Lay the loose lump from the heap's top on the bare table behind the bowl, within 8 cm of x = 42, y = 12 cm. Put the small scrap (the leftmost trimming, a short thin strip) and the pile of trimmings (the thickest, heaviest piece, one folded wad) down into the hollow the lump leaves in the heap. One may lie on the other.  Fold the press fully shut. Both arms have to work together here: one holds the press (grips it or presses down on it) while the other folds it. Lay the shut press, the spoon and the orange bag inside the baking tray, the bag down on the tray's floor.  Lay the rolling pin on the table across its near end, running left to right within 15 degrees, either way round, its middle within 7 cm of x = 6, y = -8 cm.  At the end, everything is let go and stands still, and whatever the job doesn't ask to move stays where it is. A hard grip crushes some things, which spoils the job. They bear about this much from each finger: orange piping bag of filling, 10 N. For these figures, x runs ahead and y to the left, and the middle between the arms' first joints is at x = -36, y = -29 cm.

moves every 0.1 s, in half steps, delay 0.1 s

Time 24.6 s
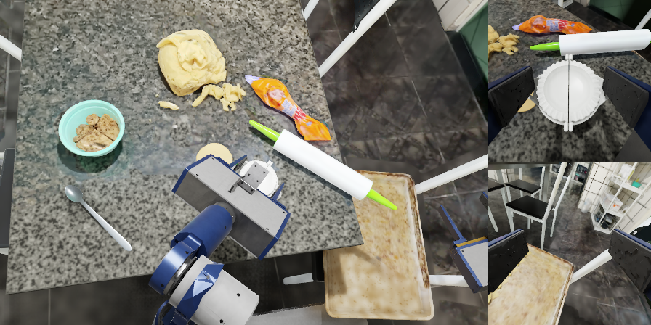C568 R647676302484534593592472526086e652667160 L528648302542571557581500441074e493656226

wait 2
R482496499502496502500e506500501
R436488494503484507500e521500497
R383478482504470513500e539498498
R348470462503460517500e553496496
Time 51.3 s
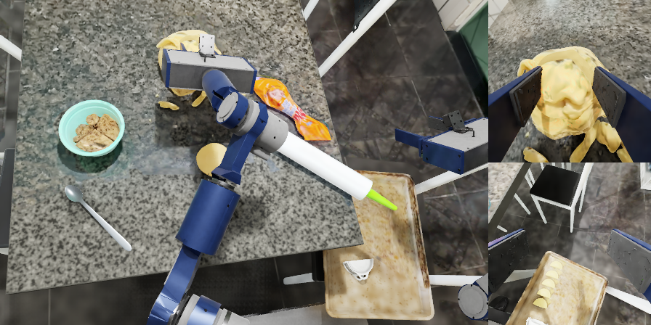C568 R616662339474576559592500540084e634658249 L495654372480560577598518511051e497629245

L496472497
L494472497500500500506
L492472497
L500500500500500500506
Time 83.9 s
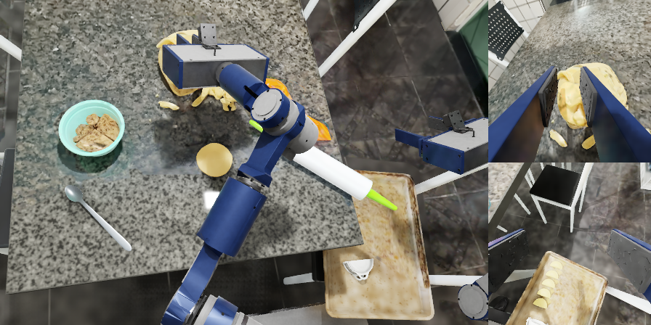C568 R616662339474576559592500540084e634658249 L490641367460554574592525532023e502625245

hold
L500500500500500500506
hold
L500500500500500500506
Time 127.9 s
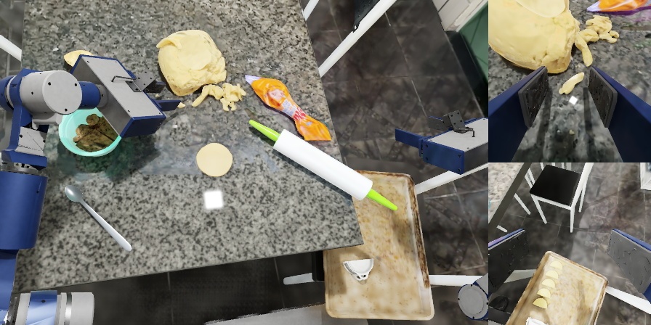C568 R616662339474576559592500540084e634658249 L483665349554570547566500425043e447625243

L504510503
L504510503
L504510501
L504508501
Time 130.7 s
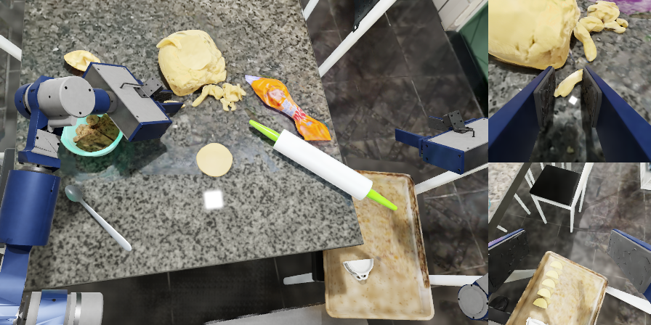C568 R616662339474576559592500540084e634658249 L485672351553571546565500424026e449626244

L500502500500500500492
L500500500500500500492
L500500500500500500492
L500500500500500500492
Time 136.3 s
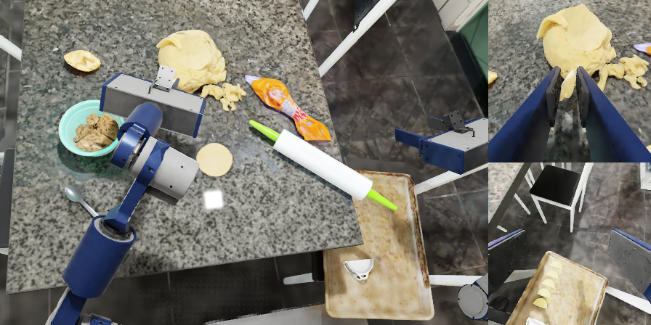C568 R616662339474576559592500540084e634658249 L484654351507566574598511481015e459643238

L509498507
L516498515
L520496517
L520494517
L520494517
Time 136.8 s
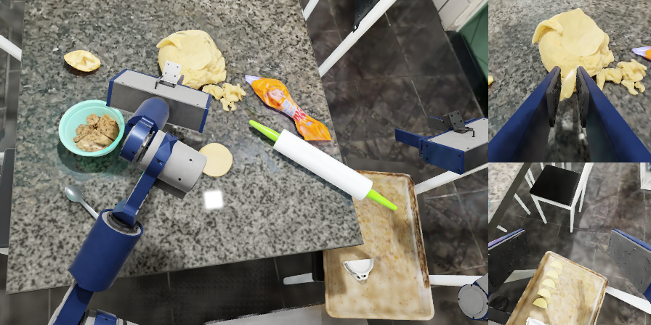C568 R616662339474576559592500540084e634658249 L487654354507567574598511481015e461642239

L520496517
L520496517
L518494517
L513496520
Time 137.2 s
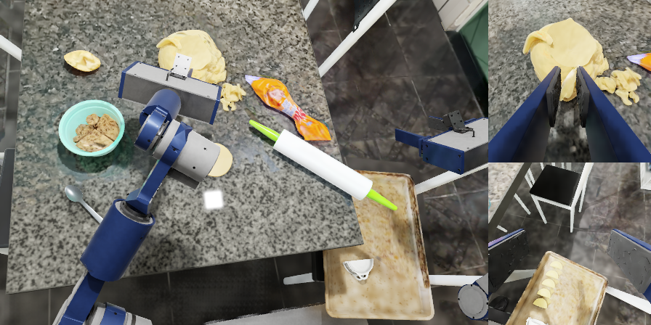C568 R616662339474576559592500540084e634658249 L491653357507567574598510481015e464639242

L510498524
L508498526
L508498526
L508498524
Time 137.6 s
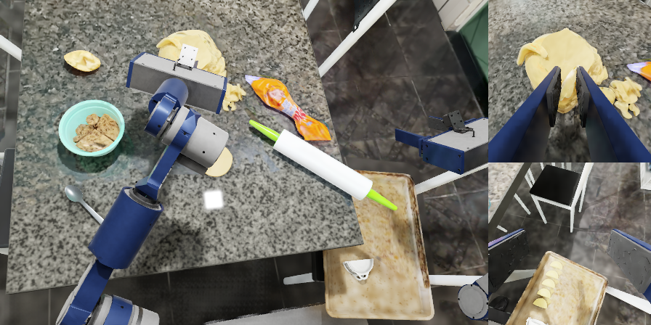C568 R616662339474576559592500540084e634658249 L493653363507567574598511481015e467635245

L508498524
L508498526
L506498525
L503506523
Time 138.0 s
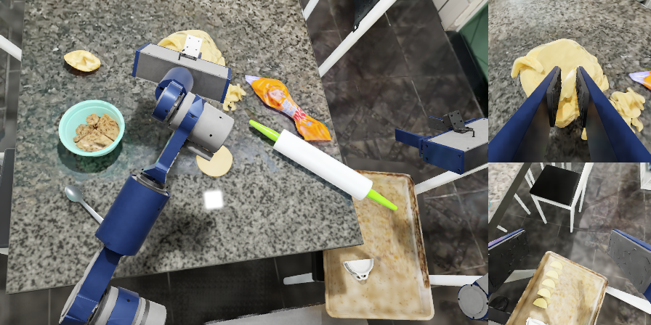C568 R616662339474576559592500540084e634658249 L494653368507567574598511481015e469631247

L499512518
L498506510
L501508504
L502514500
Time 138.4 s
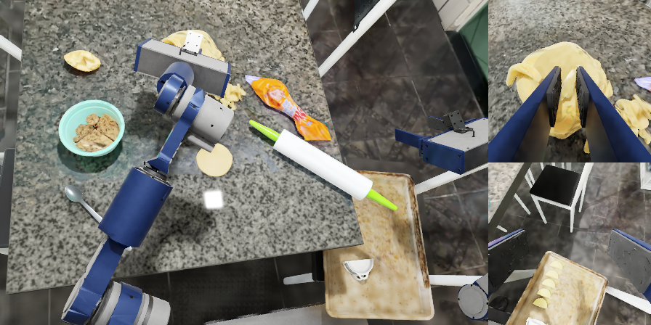C568 R616662339474576559592500540084e634658249 L494655371507566574598511481015e471628248

L500508500
L500504500500500500514
L500500500500500500511
hold
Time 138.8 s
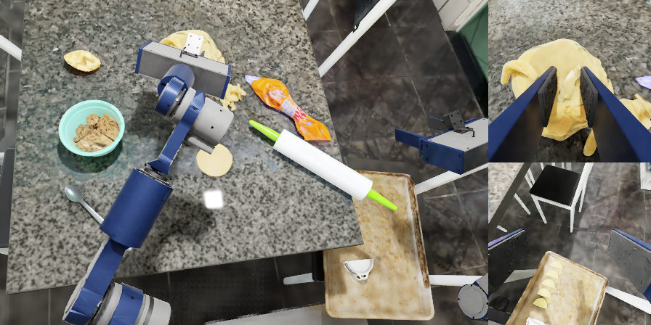C568 R616662339474576559592500540084e634658249 L495657371507566574598510481025e471629248

hold
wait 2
L499492494
L498484488
L498480486
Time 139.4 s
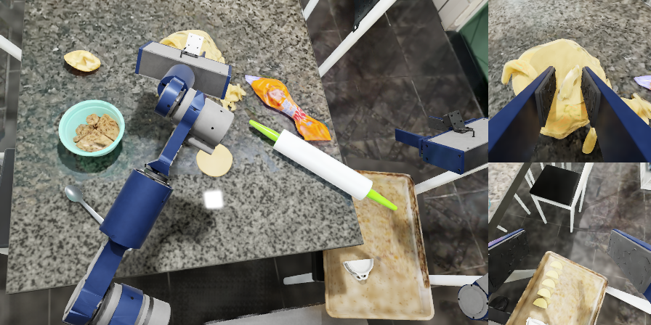C568 R616662339474576559592500540084e634658249 L495655370507566574598510481026e471629248

L498482484
L498482486500500500530
L498482486500500500530
L499488492500500500510
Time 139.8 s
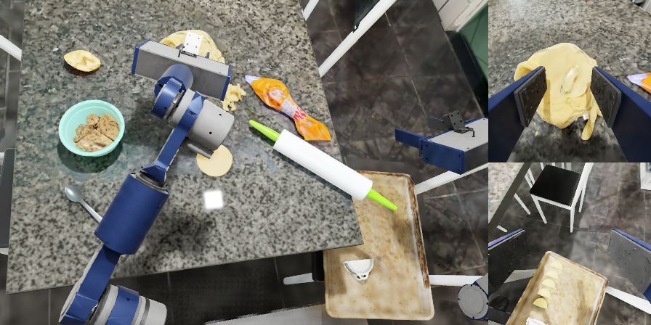C568 R616662339474576559592500540084e634658249 L494651367507566575598511481051e469630247

hold
hold
hold
L507498497498504500500e502498502
L526494490492514499500e511488506
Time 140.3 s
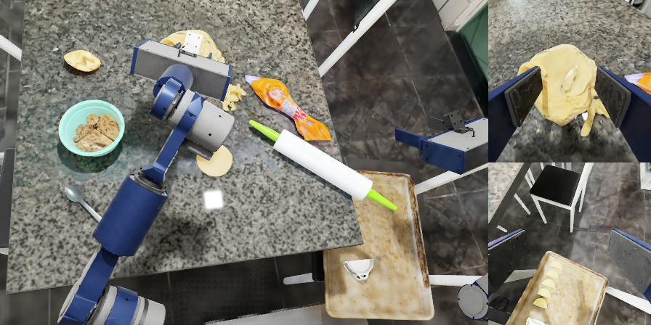C568 R616662339474576559592500540084e634658249 L495650366508566574597511480056e470630247

L551488482488526496500e524476512
L573480473487534494500e530470513
L584474467489538494500e532466513
L578470468493536495500e527472510
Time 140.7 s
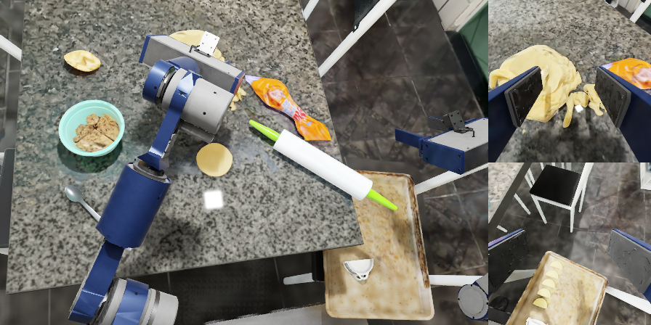C568 R616662339474576559592500540084e634658249 L506648361524572565591506459056e474626249

L552478478495524495500e517480507
L522492491498508498500e508492503
L504498499
hold
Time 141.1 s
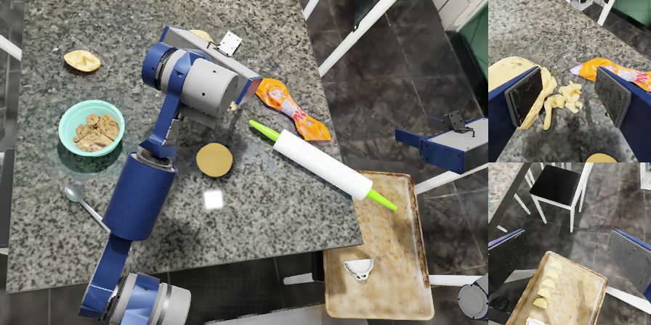C568 R616662339474576559592500540084e634658249 L515644358535573558585502447056e477622250

hold
hold
L504512503500504500500e496500499
L509544507500514498500e488504498
L510574512501522496500e480508497
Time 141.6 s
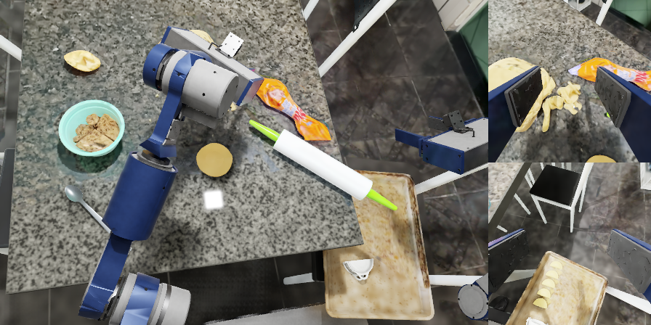C568 R616662339474576559592500540084e634658249 L516646358537573558583503444056e476622250

L502590512501520494500e476508496
L494580511503516494500e478508497
L493552507503508496500e486504498
L496522501e494502499
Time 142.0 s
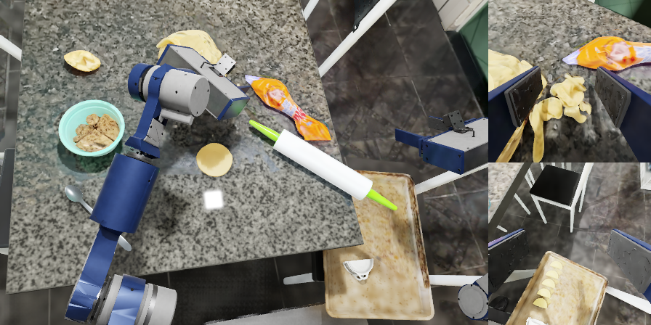C568 R616662339474576559592500540084e634658249 L517664360547571553574501433056e472623250

hold
hold
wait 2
L502506500
L504510501500502500500
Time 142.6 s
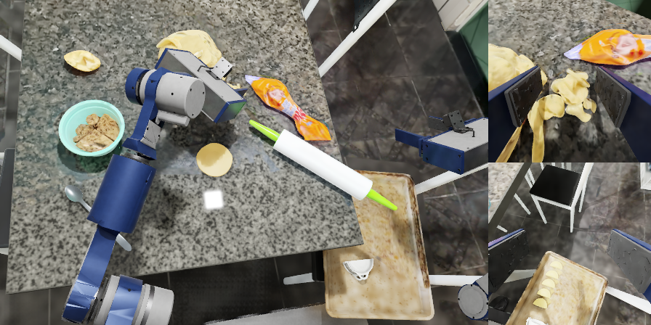C568 R616662339474576559592500540084e634658249 L516665361547571553574501433056e472624250

L504510501
L504508501
L504508501500502500500
L502508500
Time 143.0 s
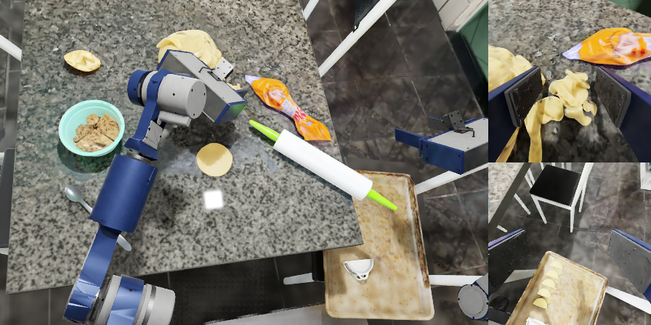C568 R616662339474576559592500540084e634658249 L517667361548571552573501432056e472624250

L500508500
L502506502
L502506500
L500506500
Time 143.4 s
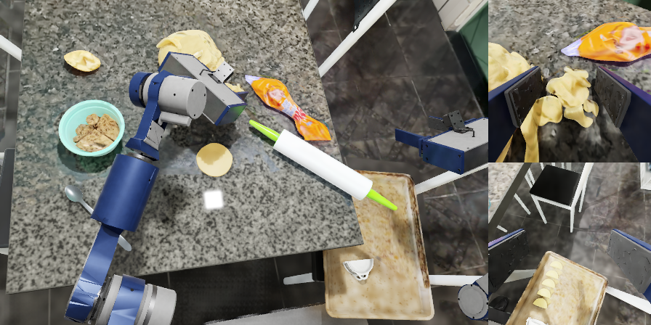C568 R616662339474576559592500540084e634658249 L517669361548571552573501432056e472624250

L500504502
L500504500
L500504500
L500504500
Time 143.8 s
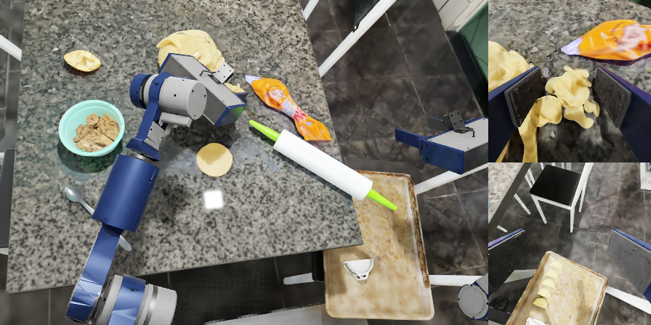C568 R616662339474576559592500540084e634658249 L517670361548571552573501432056e473624250

L500504500
L502504502
L502504502
L500506500
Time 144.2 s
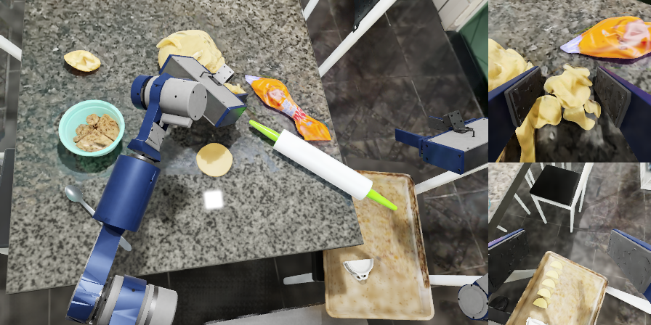C568 R616662339474576559592500540084e634658249 L517671361548571552573501432056e473624250

hold
L500502500
L500504500
L500504500
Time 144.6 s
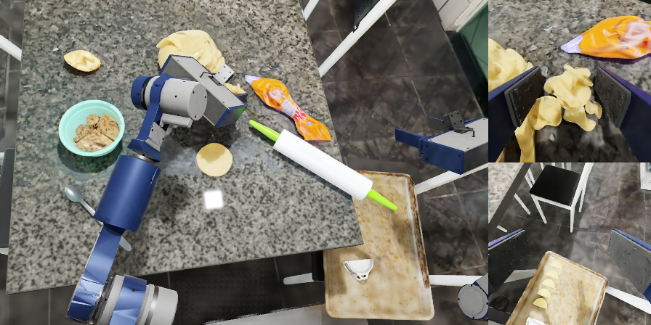C568 R616662339474576559592500540084e634658249 L517671361548571552573501432056e473624250

L500502500500500498495
L500502500500500500495
L500500500500500500495
L500500500500500500495
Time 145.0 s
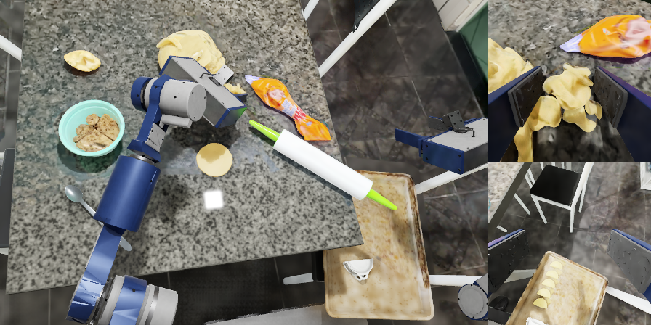C568 R616662339474576559592500540084e634658249 L518672361548571552573501432052e473624250

L500500500500500500495
L500498500500500500495
L500500500500500500495
L500500500500500500495
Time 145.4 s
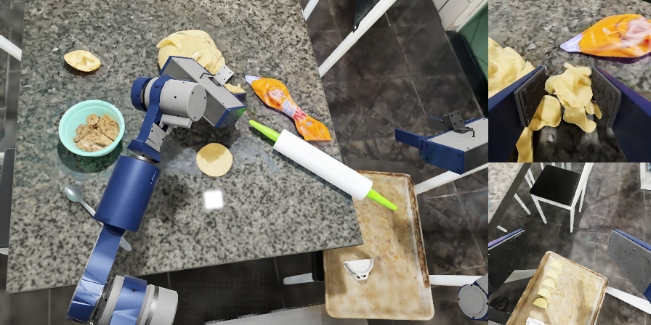C568 R616662339474576559592500540084e634658249 L518672361548571552573501432047e473624250

L500500500500500500495
L500500500500500500495
L500500500500500500507
hold
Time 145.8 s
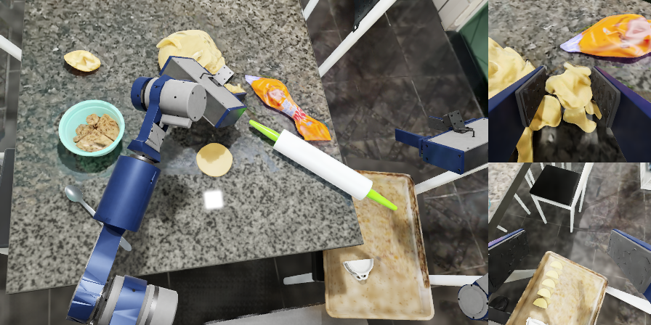C568 R616662339474576559592500540084e634658249 L518672361548571552573501432046e473624250

hold
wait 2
L502490498
L507480497
L507478495
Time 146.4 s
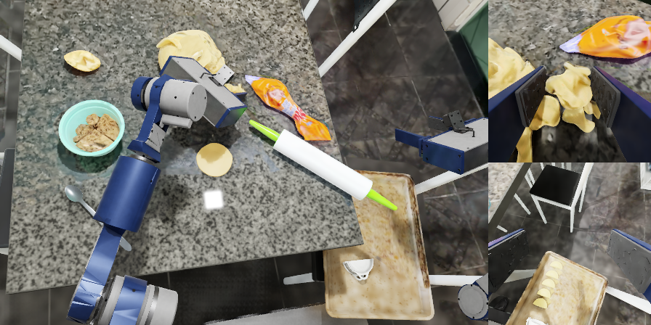C568 R616662339474576559592500540084e634658249 L518671361548571552573500432046e473624249

L507476495
L502476498500486502500
L500476500502474502500
L500480500503472505500
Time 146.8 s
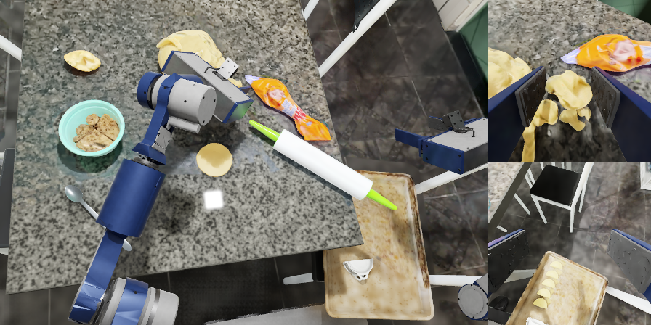C568 R616662339474576559592500540084e634658249 L519665361544571556578501438046e474627249

L500482498502472502500
L498478498502472502500
L498476500503472505500
L498478502503470505500
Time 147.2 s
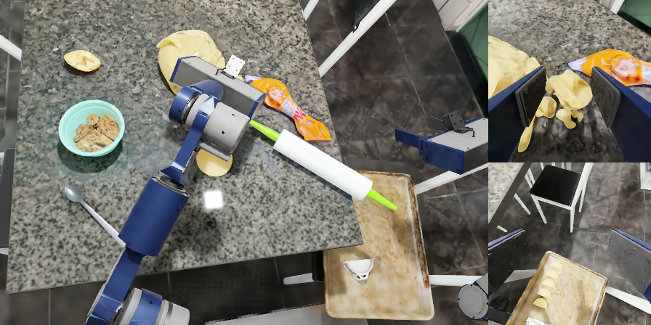C568 R616662339474576559592500540084e634658249 L518659361529570565590503456046e478632246

L495480503502470502500
L491478505503468505500
L493478505503468505500
L497486504502482502500
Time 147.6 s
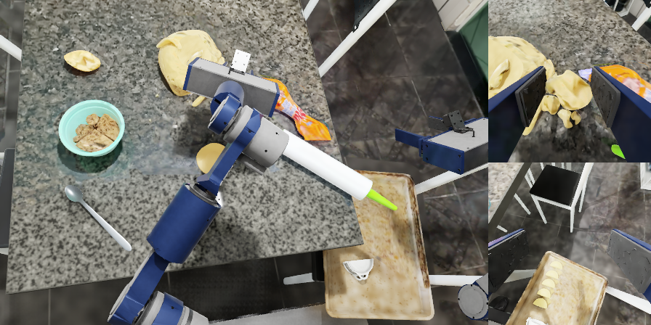C568 R616662339474576559592500540084e634658249 L517655361511569571598506480046e484632246

hold
hold
hold
L488498500
L476496500502500502500
